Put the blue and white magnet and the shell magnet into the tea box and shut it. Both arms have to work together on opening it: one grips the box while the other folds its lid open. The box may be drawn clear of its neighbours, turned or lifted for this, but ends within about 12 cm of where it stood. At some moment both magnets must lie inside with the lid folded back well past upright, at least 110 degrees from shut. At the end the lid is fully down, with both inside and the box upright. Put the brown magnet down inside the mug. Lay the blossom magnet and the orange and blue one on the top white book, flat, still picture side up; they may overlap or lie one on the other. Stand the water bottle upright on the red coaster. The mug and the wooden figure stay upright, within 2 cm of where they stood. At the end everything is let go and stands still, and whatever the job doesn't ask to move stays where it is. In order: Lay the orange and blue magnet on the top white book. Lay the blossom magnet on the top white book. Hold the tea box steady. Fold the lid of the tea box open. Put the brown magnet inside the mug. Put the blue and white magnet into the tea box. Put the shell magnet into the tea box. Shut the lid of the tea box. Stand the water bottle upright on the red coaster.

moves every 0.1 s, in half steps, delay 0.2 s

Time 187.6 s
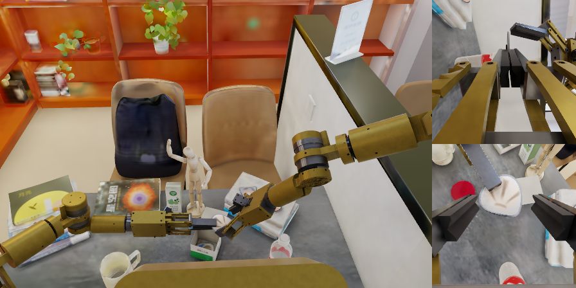C541 R509702396455583532547492588071e605581363 L502702396600506505507401487002e372677337

R503498499 L494500500
R503498499 L494498500
L494500500
L494500500
R500498500 L496500500
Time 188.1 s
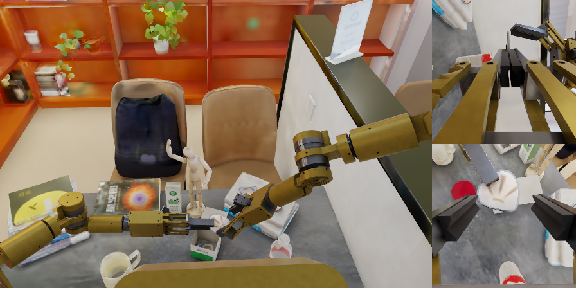C541 R509701396455583532547492588071e606580363 L500702395600506505507401486002e370677337

L496500500
R501498498 L496500500
L494500500
R500498500 L494500500
R502498501 L494500500
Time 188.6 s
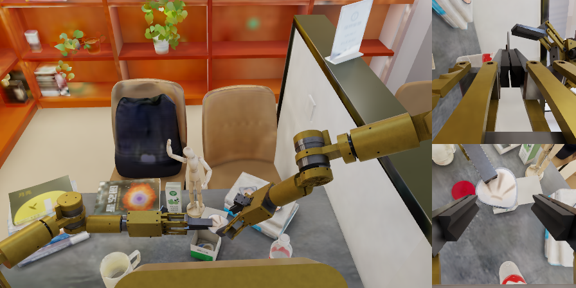C541 R509701396455583532547492588071e606580363 L499702395600506505507401487002e370677337

L496500499
R501498498 L496500500
hold
hold
hold
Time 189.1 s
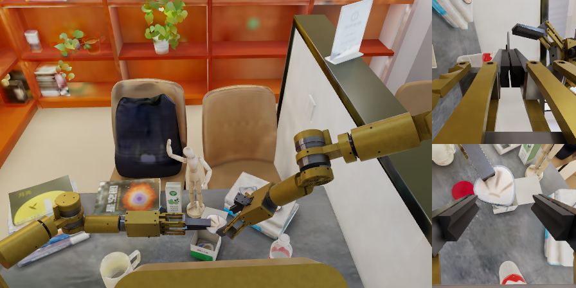C541 R510701396455583532547492588071e606580362 L498702395600506505507401487002e369676337

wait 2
L509500493504508506499e509488514
L528502477516524519499e532460545
L536504473529538535499e553422574
L522506487537544549499e569388587
L491504518540538556499e570372579
L467496541536526552499e559382557
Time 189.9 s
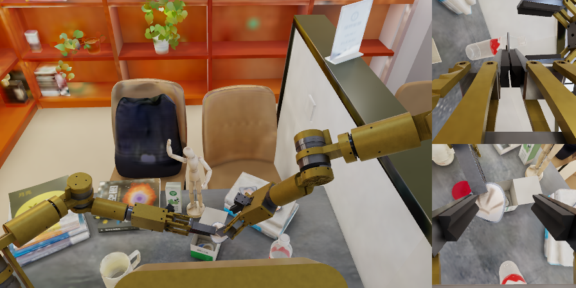C541 R510701396455583532547492588071e606580362 L502705390595527486522407470002e376666346

L470488540523514535499e539418532
L489488522512506513499e518464514
L502494505
hold
hold
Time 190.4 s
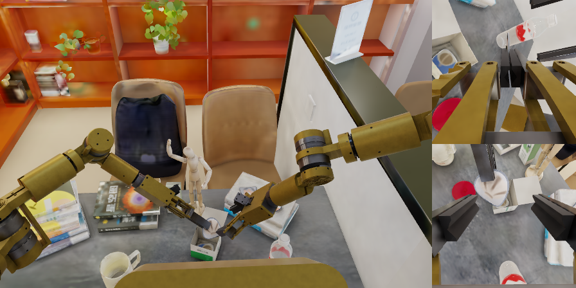C541 R510701396455583532547492588071e606580362 L496705396579559481542426447002e387644358

hold
L501504496502502505499e504496501
L506518485509508516499e515482506
L512534475518516531499e532464510
L510544474530522544499e547448512
L505542482541526550499e557438509
L497536497549526551499e560430506
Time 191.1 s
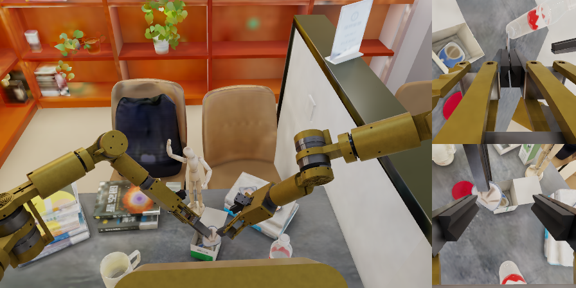C541 R510701396455583532547492588071e606580362 L497713392561577482551444434002e394638359

L491526512554526549499e560426500
L487512523556528543499e560426495
L487500527552526537499e555432491
L488494525544522530499e549444489
L495492519533518521499e537458488
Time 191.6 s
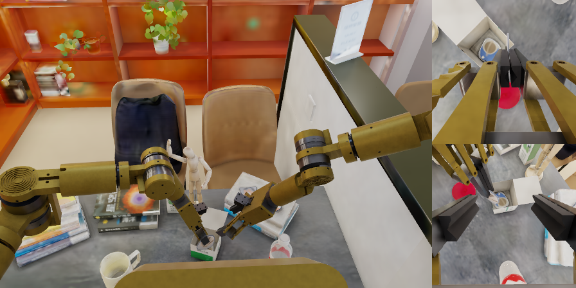C541 R510701396455583532547492588071e606580362 L494721395525596513547499412002e407623359

L496494511519510512499e523474492
L499496504509504504499e508488497
hold
hold
hold
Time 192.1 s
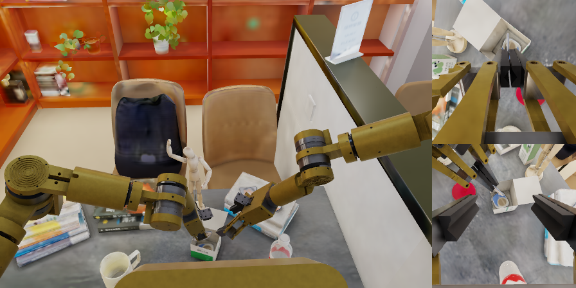C541 R510701396455583532547492588071e606580362 L493720398514594531536524410002e414614357

hold
R500500500500500500460 L502510507
R500500500500500500460 L504520512
R500500500500500500460 L506526513
R500500500500500500461 L506526511
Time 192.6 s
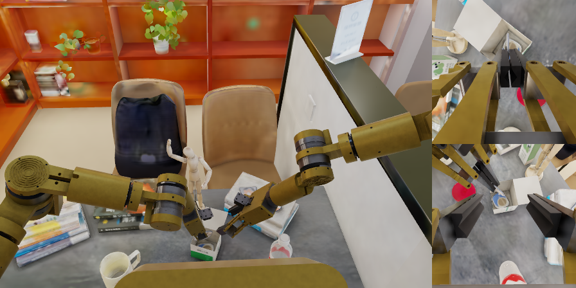C541 R510701396455583532547492588049e606580362 L493720399515594531536524410002e415615357

R500500500500500500477 L505526510
R500500500500500500493 L505526510
L503522508
L504522506
L504526506
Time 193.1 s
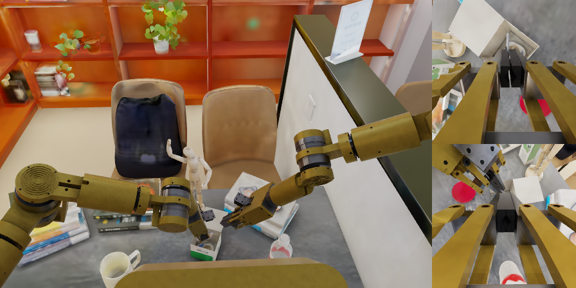C541 R510701396455583532547492588000e606580362 L494727403515594531536524410002e417620357

L504528506
L503528508
L503528508
L503520503
L502516501
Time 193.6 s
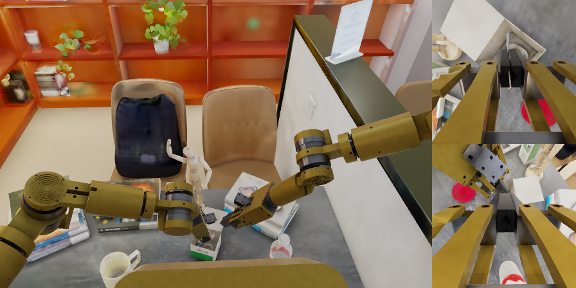C541 R510701396455583532547492588000e606580362 L496733405515594531536524410002e420624356

L503518503
L501512503499500502514
L500504500497500501514
L503500499500500500511
hold
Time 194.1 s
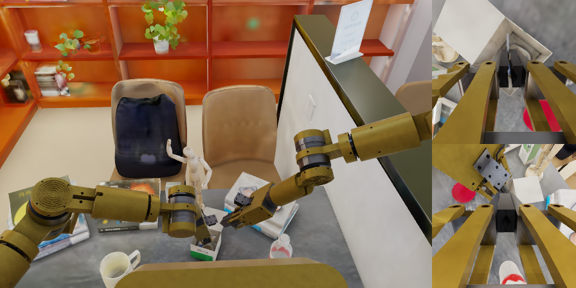C541 R510701396455583532547492588000e606580362 L496737406514594531536524410013e422627355

hold
hold
hold
L497490497
L496482494
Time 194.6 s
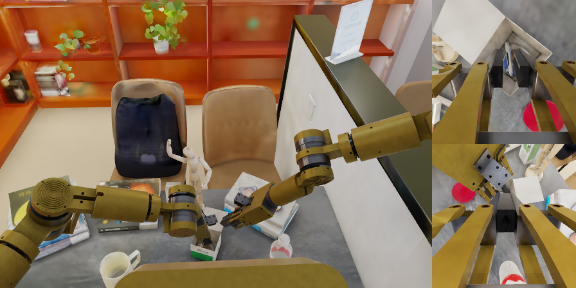C541 R510701396455583532547492588000e606580362 L496737406514594531536524410014e422627355

L498478495
L497480497
L497482497
L499488497
L500488500
